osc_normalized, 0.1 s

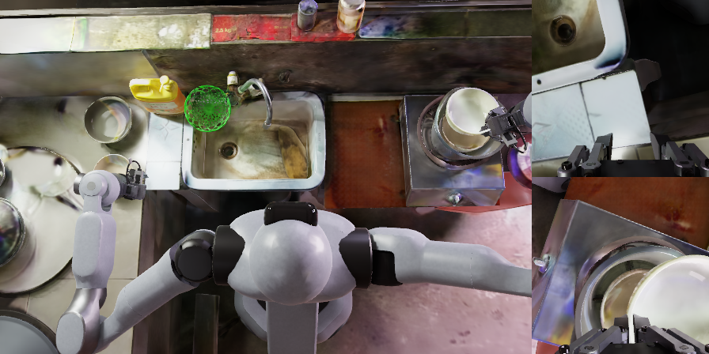R 349 -524 312, 14 7 -99, 92 36 15, 6. L 236 476 146, 23 -5 -97, -95 21 -23, 40. Camera -28 -6 1487, 21 7 -98, 1 -100 -6

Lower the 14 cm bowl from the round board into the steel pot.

[0.006, -0.041, 0.000, 0.000, 0.007, -0.034, 1.00, -0.041, 0.178, -0.026, 0.007, 0.003, 0.140, 0.10]
